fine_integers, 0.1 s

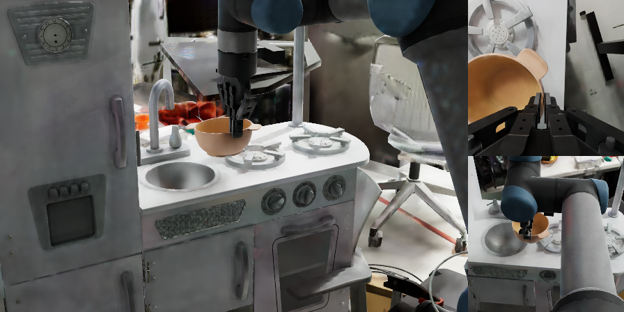R 708 -80 377, 2 1 -100, -93 36 -1, 5. Camera -196 916 835, 63 -69 -36, -74 -67 0
70847,-7988,37707,-17666,25719,-39,456

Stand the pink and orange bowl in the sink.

75479,-161,35590,-18062,25766,657,0
